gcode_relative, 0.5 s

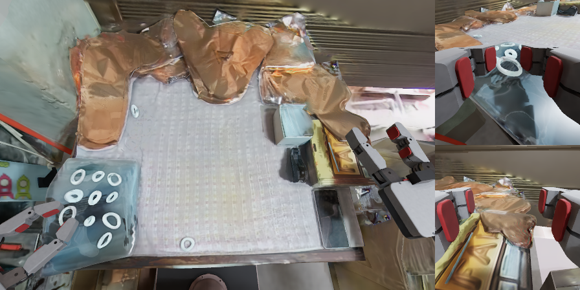R 544 -459 148, 98 11 -19, 11 -99 -3, 106. L 361 356 69, 70 -64 -32, -70 -70 -13, 37. Camera 329 0 623, 36 -6 -93, -4 -100 5

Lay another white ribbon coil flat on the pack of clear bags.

T1 G91 G1 X0.0 Y0.0 Z0.0 A0.0 B0.0 C0.0 S105.8
T2 G91 G1 X-5.9 Y2.4 Z-14.6 A-0.1 B0.0 C0.1 S36.4
